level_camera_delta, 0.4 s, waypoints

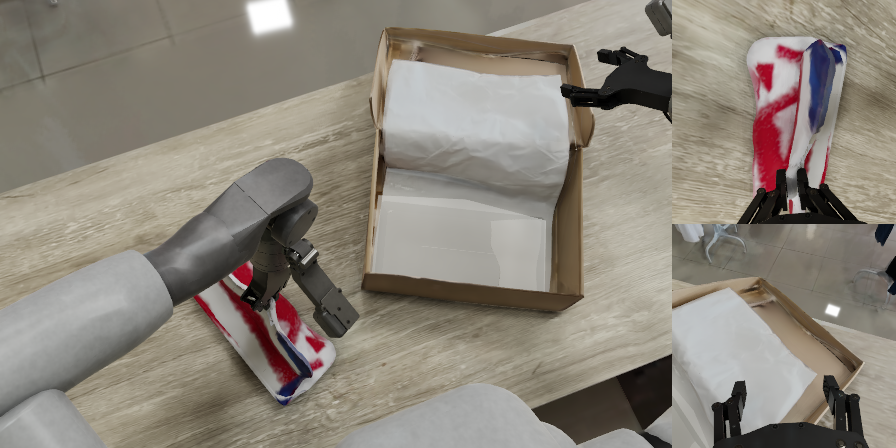R 346 812 489, -56 59 58, 73 2 69, 72. L -97 943 200, -12 97 -22, -63 -24 -74, 10. Camera 1032, 0 95 32, 100 0 0

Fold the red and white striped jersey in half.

L506514510498500505490
